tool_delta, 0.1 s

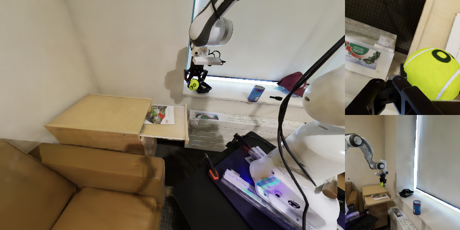R 145 287 639, -1 100 -3, -98 -2 -21, 60. Camera 499, 4 64 77, 100 -6 0

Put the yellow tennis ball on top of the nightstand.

R497544511502497495460
